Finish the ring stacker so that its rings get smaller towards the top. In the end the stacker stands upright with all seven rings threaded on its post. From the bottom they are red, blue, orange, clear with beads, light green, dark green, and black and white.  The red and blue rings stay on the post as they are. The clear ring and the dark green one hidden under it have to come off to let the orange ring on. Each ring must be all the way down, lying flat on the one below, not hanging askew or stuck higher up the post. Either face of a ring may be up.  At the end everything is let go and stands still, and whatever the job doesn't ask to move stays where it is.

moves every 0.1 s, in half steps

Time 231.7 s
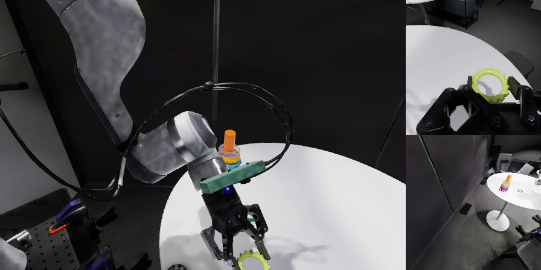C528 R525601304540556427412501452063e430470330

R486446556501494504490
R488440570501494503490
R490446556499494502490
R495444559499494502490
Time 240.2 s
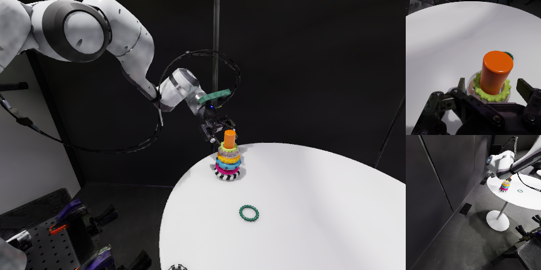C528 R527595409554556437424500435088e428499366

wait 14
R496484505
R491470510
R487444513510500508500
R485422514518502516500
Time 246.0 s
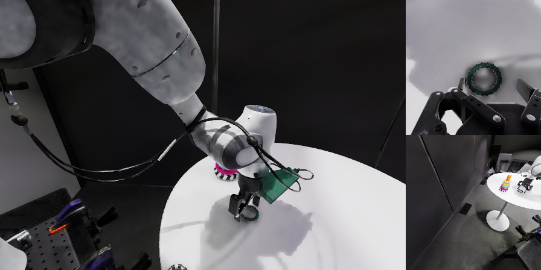C528 R535629358500600497423498436088e452490319

R519510519508500502500
R519506519508500502500
R519504519508500502500
R517504518508500502500
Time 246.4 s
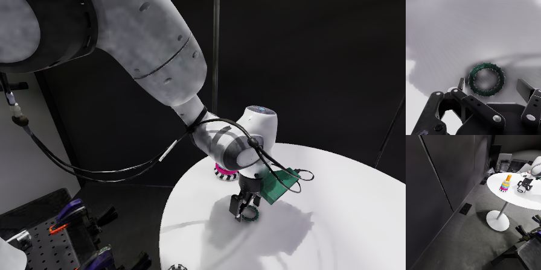C528 R536629359501600498423499436088e452491319

R514504515508500502500
R510504508
R504502501
hold
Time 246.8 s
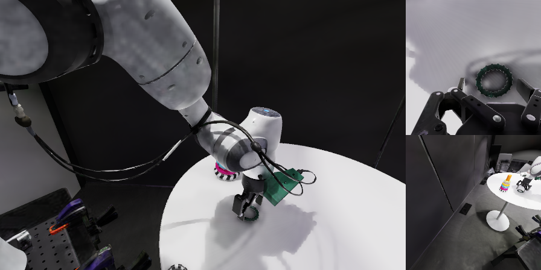C528 R538630360500600501423501436088e453493318

R496498499
R494496500
R494496500
R494496498
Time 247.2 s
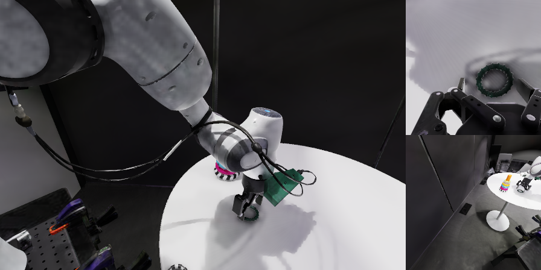C528 R537630361500600501424500436088e454493318

R495496496
R497496497
R497496497
R499496497
R499496497
R499496497
R499496497
R499496497
R499498497
hold
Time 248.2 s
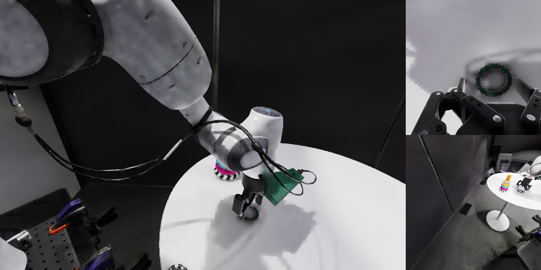C528 R537630361499600501424500436088e453493318

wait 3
R494502494
R488504492
R488504492
R491502495
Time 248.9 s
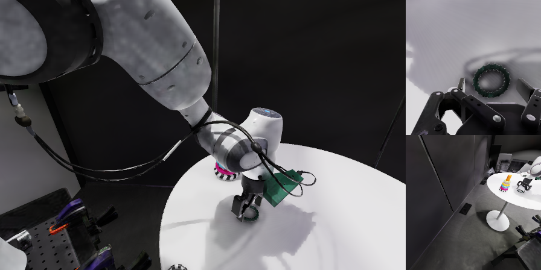C528 R536630360499600500423499436088e453493318

R494500498501500498460
R496498499501500498460
R498498499501500498460
R498498499501500498460
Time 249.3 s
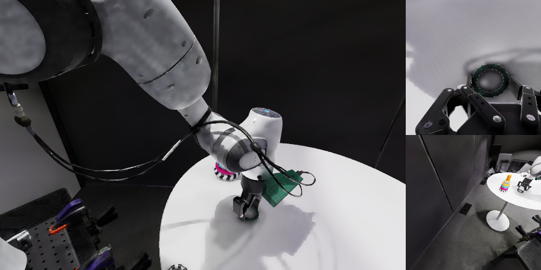C528 R536630359499600500424499436065e453493318

R498500499501500498460
R498504499501500498460
R500502500501500498460
R504502501501500498460
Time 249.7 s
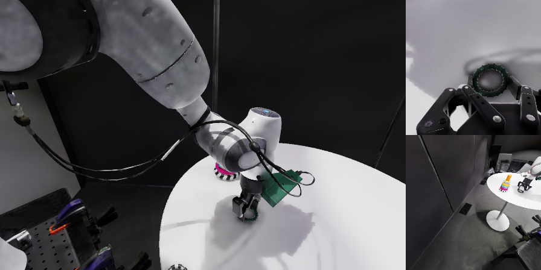C528 R536630359499600500424499435063e453492318

R504502501
R504502501
R504502501
hold
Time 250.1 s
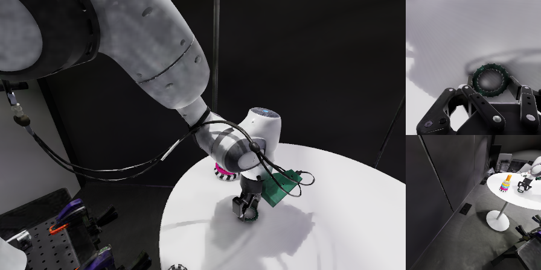C528 R536630359499600500424500436063e453492318

R501480504
R500458506
R498420514
R493388523
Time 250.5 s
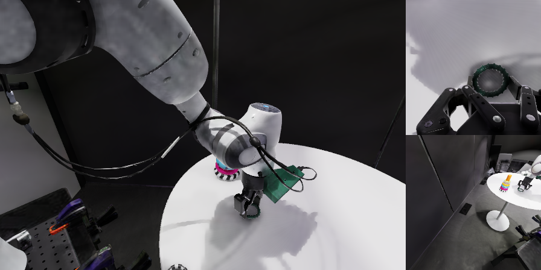C528 R538625360501600501424502435063e451490318

R483360534
R474344542
R469338549498502506490
R466340552498502506490
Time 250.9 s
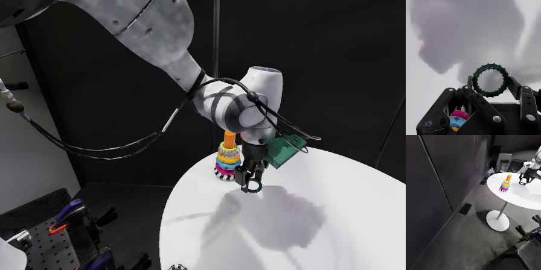C528 R537604367503600501424503435063e444480319

R464346558498502508490
R464354564499500508490
R466362577499500508490
R470368591500500506490
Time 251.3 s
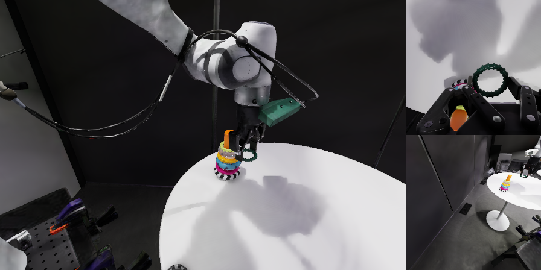C528 R533583377503600501424502435063e436472321

R475398597500502506490
R477426598499502508490
R480450594499502508490
R488472568499502508490
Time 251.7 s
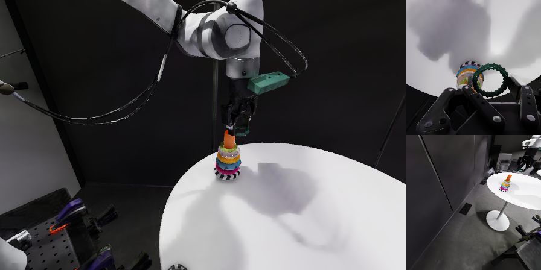C528 R529571391503600500424503435063e433470325

R493496567501502509490
R495516566501502509490
R497528566501502509490
R498530565499502508490
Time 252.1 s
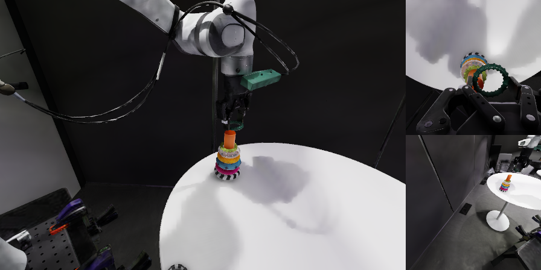C528 R526572400502600501424502435063e433472328

R505522548500502506490
R509518537
R514516528
R513516523
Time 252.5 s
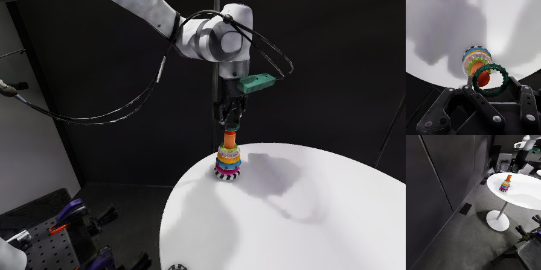C528 R525575405501600502423502436063e435474330

R513516523
R514516521
R516516522
R516516522
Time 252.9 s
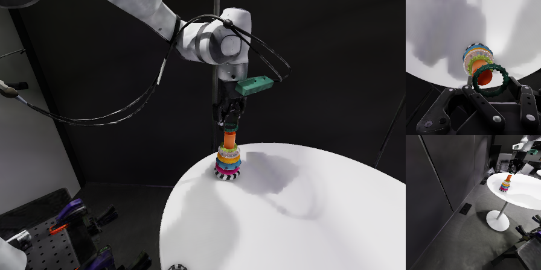C528 R524577407500600501423501436063e436476331

R517516520
R518512516
R519508513
R520504511
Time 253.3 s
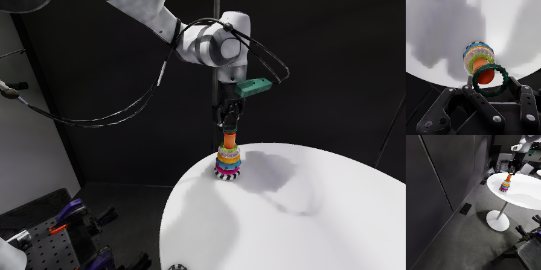C528 R523579408500600501423500436063e437477332

R520502509
R518500508
R513500506
R505498504
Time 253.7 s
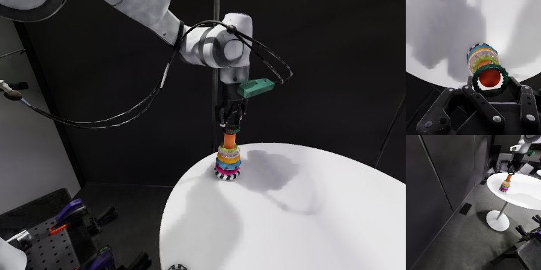C528 R526579409501600501423501436063e439479333

R500496500
R496494499
R495494496
R495496496
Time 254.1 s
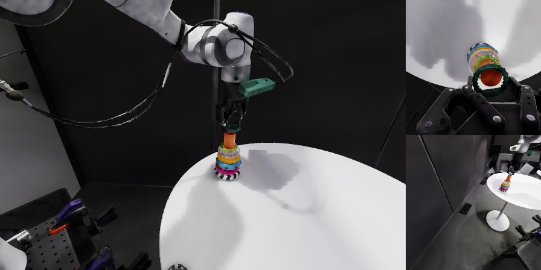C528 R526579410500600501423500436063e439480333

R497498497
R497500495
R497500495
R497500495
R497500495
R497500495
R497500495
R497500495
R497500497
R497500497
R497498497
R497498497
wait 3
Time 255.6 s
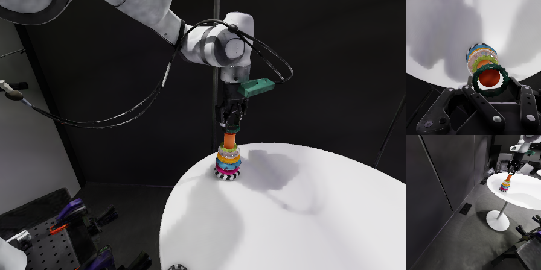C528 R526579409499600500423500436063e439479333

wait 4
R501502503
R503504505
R503508505
R502514507
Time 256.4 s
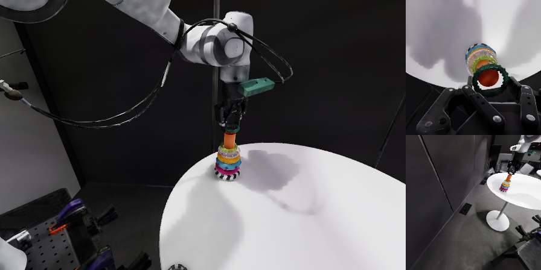C528 R526579409499600500423500436063e439479333

R504520508
R506524508
R508528509
R509544511
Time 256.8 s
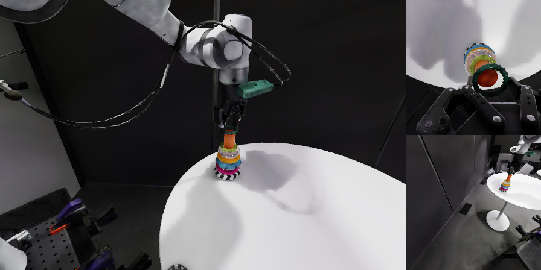C528 R524581409499600500424499436063e439479333

R511556512
R511554512
R513554513
R513550513
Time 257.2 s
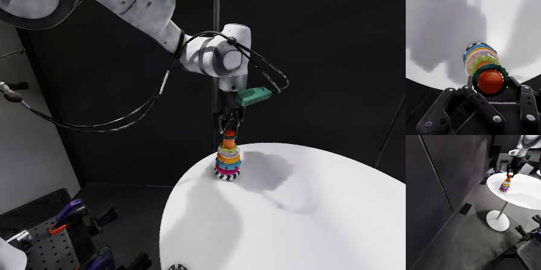C528 R524586409499600500424499435063e440481333

R511546512
R511542512
R511534512
R511530510
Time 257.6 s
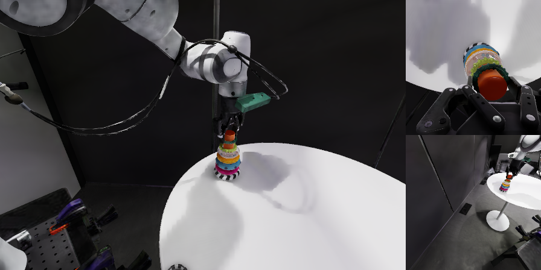C528 R524591409498600500424499435063e441482333

R511530510
R510532509
R510534509
R510530509
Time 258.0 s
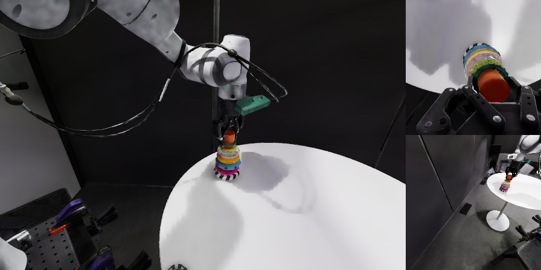C528 R524593409498600501424499435063e442483334

R510524509
R510520509
R511516510499500497525
R511516510499500497525
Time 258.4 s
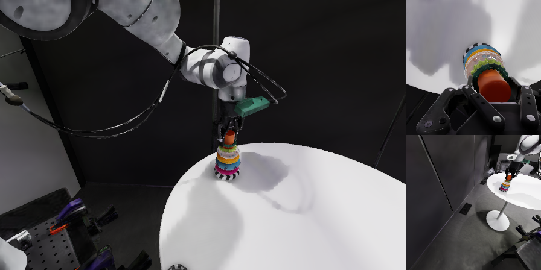C528 R524594409498600501424499435066e442483334

R511516510499500497525
R511514510499500497518
R511510510501500498509
R510502508
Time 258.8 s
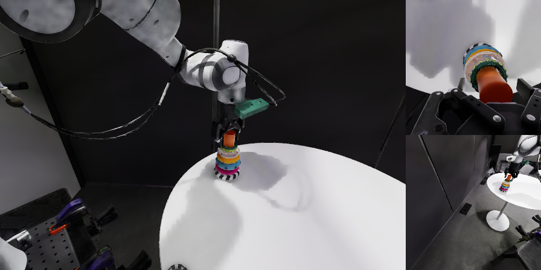C528 R524596410499600500424499435088e443484335

R511498506
R508496502
R504496501
hold
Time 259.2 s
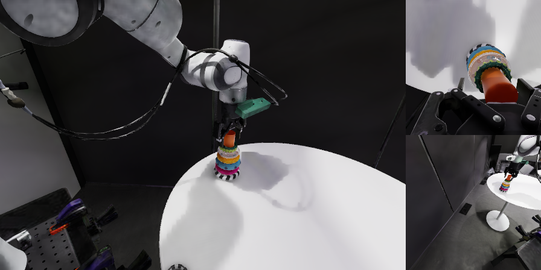C528 R526596411500600501424501436088e443485335

hold
R494500498
R494500498
R496500499
R497500497
R497500497
R497500497
R497500497
R497500497
R497500497
R497500497
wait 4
R498484499
R498470499
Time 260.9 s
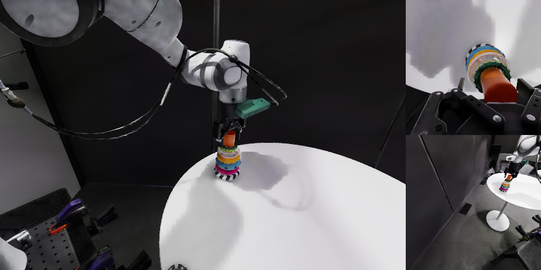C528 R525596410500600500424500435088e443485335

R499444497
R497418497
R489386482
R480366466
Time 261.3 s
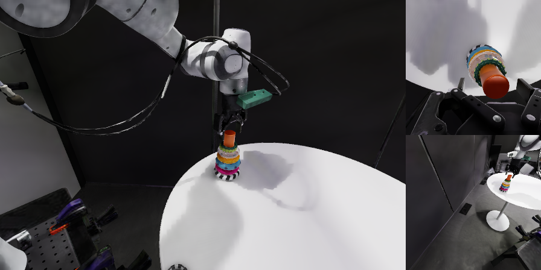C528 R526586409501600499424500435088e440481334

R463372431
R446386402
R434426386
R427460382
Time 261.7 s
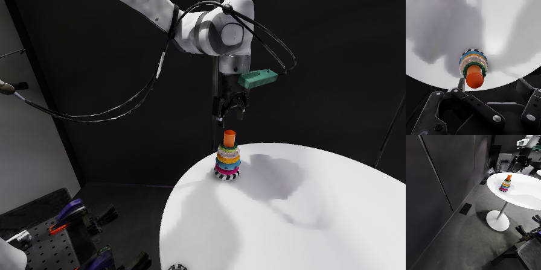C528 R523570398500600499424500435088e433471327

R425484387
R439496421
R445504430
R449510431506502496500
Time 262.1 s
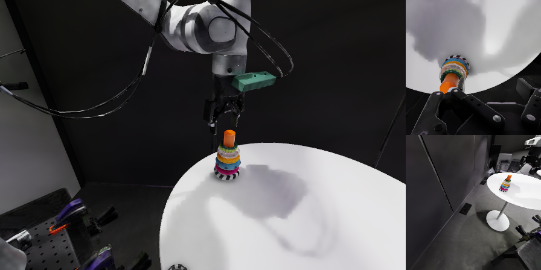C528 R516570385498600497424497435088e424464322

R448514422506502496500
R458510436506502496500
R459514432506502494500
R460518430506502494500
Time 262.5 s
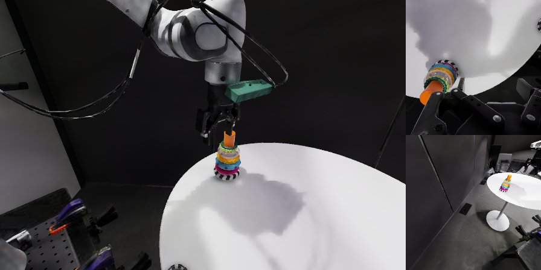C528 R511573375497600497424496435088e418460319

R456524421508502494500
R464518436506502494500
R463520431506502494500
R463524431506502494500
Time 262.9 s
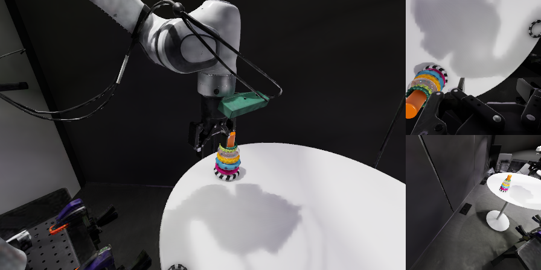C528 R506577365497600498425496435088e414458317

R459530426506502494500
R467522439506504494500
R468526437504504493500
R468530437505504491500
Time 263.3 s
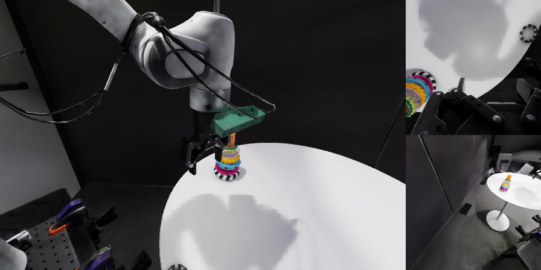C528 R502582355496600498424496435088e410456315

R464536429507502492500
R471528442507502492500
R471530440504502493500
R472534438504502493500
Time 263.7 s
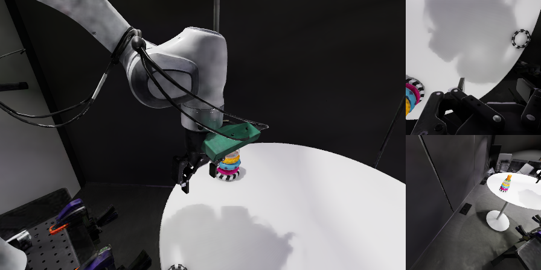C528 R497589346496600498425496435088e408455314

R469540433504502493500
R476532446505504491500
R474536443505504491500
R474540443505504491500
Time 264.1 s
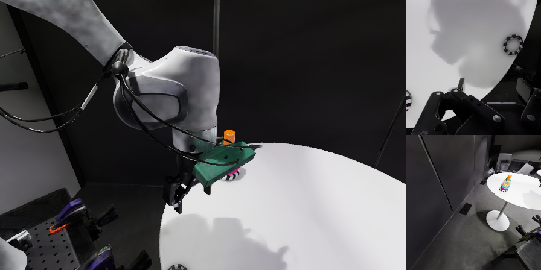C528 R494595337496600498424496435088e408455312

R470548436504502493500
R477536448504502493500
R479544449504502493500
R483552450504502493500
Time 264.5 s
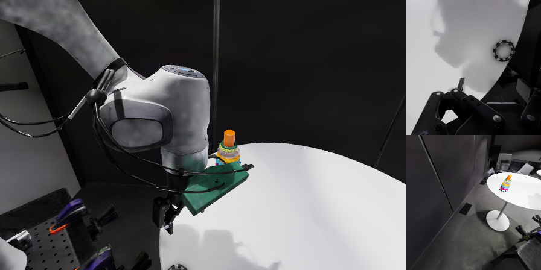C528 R489601329497600499424497435088e409455311

R481564443504502493500
R486556453502502494500
R488564454502502494500
R490568455502500494500
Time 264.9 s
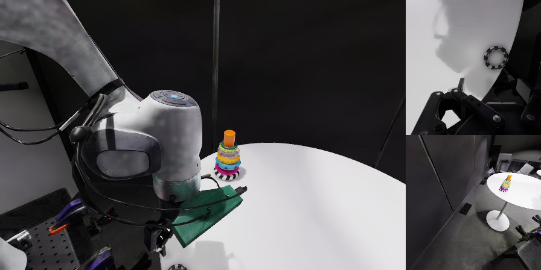C528 R486610322497600500424497435088e413457309

R490572455502500492500
R493560462502500494500
R497558472502500494500
R502550482500500494500
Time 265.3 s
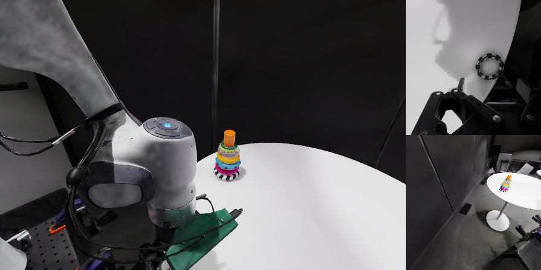C528 R483619316497600500424497435088e420460306

R504546487501500492500
R505542491500502494500
R506534496502504494500
R508528501502504494500
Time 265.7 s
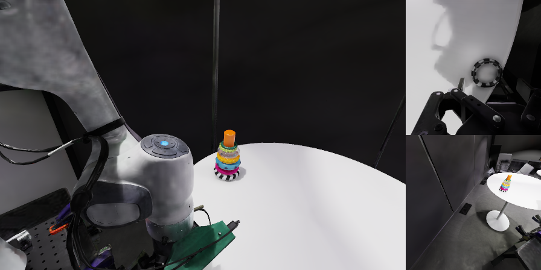C528 R482625314497600500425498434088e425463305

R512524502500504494500
R514522502500504494500
R516522503500504494500
R516522503500504494500
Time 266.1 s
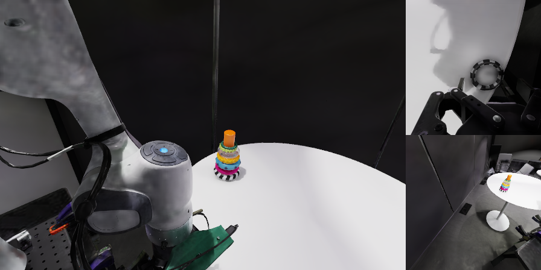C528 R482627314497600500425498434088e428465305

R516520503500504494500
R516514503500504494500
R516508503500504494500
R518504504501504492500
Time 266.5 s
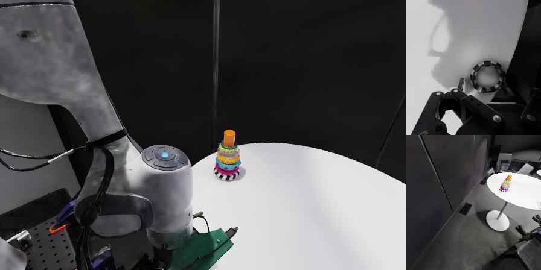C528 R482629314497600500424498435088e430466305

R516502503501504492500
R512502502500502494500
R506502502
hold
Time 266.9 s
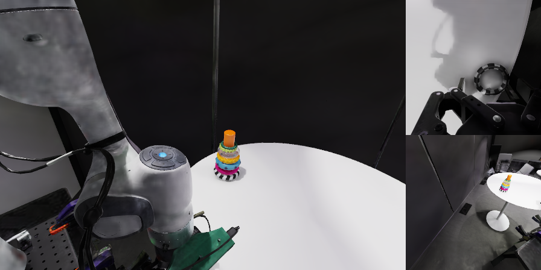C528 R484629315500600500424500435088e430466306

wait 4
R500502500
hold
hold
hold
R500502500500500500460
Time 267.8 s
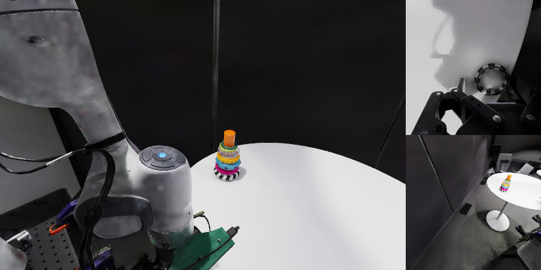C528 R484630315500600500424500435086e431467306

R500502500500500500460
R500502500500500500460
R500500500500500500460
R500500500500500500460
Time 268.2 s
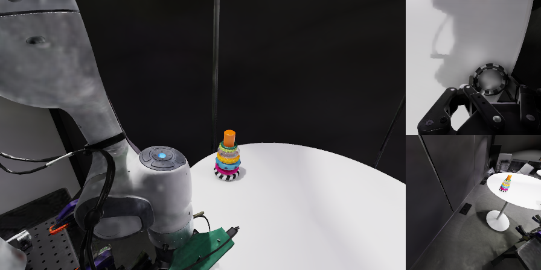C528 R484630315500600500424500435060e431467306

R500500500500500500460
R500500500500500500460
R500500500500500500460
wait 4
R503480505
R506460513
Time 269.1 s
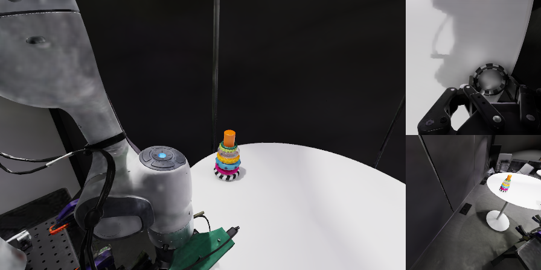C528 R484630315500600500424500435060e430466306

R515430532
R517402550
R521380570
R524366581
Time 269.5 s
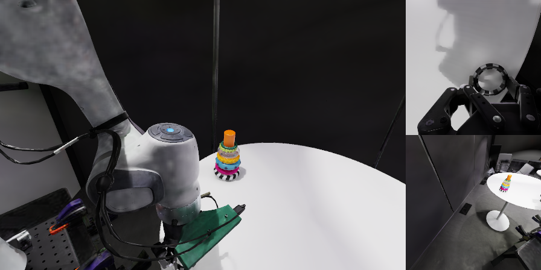C528 R489620323502600501424502434060e424462308

R527364591
R528368595500504506490
R527376604500504506490
R530384609500502506490
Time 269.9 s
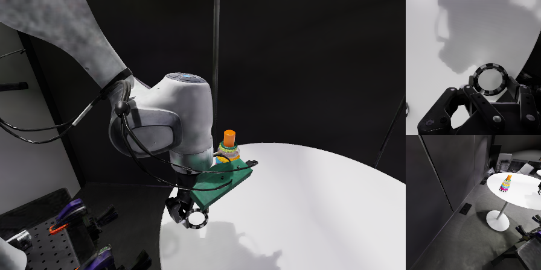C528 R496602337503600500424502435060e414457312

R530394615502502507490
R533400618502502507490
R530416609502502507490
R525428598502502507490
